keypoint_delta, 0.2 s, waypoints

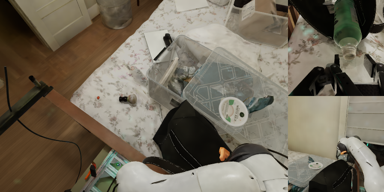R 407 917 -22, -73 44 53, 60 2 80, 47. Camera 965, 0 91 42, 100 0 0

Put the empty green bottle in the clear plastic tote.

R500504498504497509500495501
